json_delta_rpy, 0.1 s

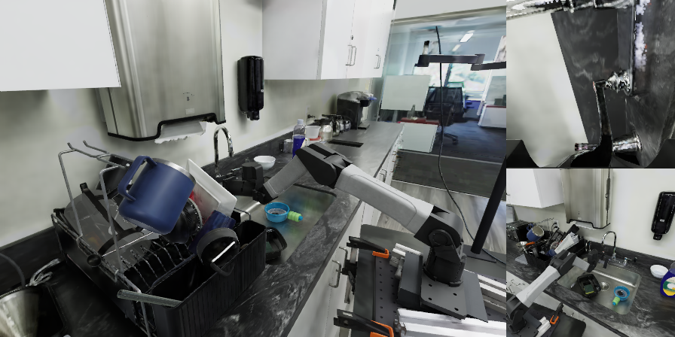R 709 4 238, 97 22 -9, -13 16 -98, 43. Camera 97 573 620, 53 -77 -35, -82 -57 -1

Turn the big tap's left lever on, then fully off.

{"arm": {"grip": 0.51}}
